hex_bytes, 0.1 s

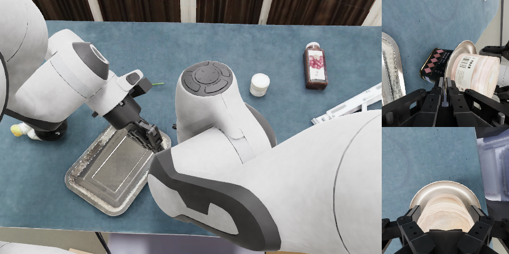R 17 674 272, -1 100 0, -29 0 -96, 77. L -72 697 324, 62 64 -46, 53 -77 -36, 4. Camera 811, 0 87 49, 100 0 0

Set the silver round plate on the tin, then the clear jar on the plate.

8008008008008008007FB800800800800800800FFF
